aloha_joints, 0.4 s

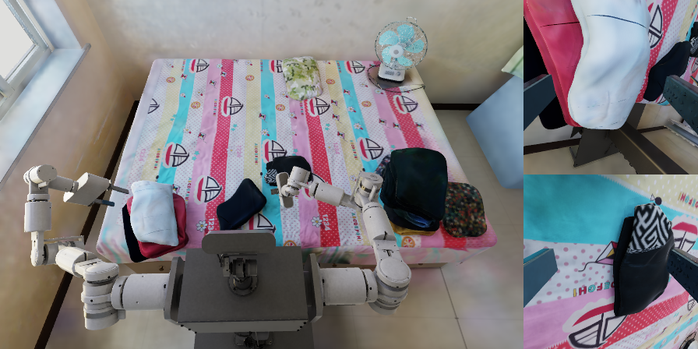R joints -21 84 6 -70 41 67 -31, 569 -146 91, 53 9 -84, 83 15 54, 94. L joints -125 -37 95 -81 -84 103 -26, 451 574 251, 20 -52 -83, 27 -78 56, 93. Camera -183 -47 1331, 56 -1 -83, -3 -100 -1
[-2.179, -0.652, 1.654, -1.408, -1.465, 1.790, -0.454, 0.99, -0.369, 1.459, 0.103, -1.214, 0.717, 1.170, -0.540, 1.00]

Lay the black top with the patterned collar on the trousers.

[-2.179, -0.652, 1.654, -1.408, -1.465, 1.790, -0.454, 1.00, -0.415, 1.465, 0.184, -0.973, 0.687, 1.065, -0.629, 1.00]
